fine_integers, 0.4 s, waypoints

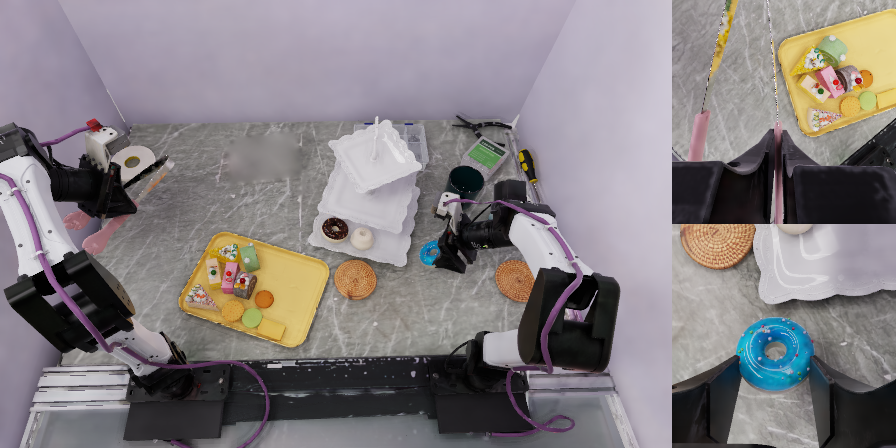R 249 -246 105, 26 70 -67, 93 -38 -3, 58. L 279 376 257, 47 -52 -72, -60 -78 17, 5. Camera -192 7 941, 52 -3 -85, -3 -100 2
24865,-24621,10539,-20877,-13798,-8988,5796,27883,37600,25707,24875,-7503,8996,523

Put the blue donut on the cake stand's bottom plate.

33144,-21485,8488,-16083,-11792,-12833,1788,27903,37575,25702,24856,-7514,9009,0
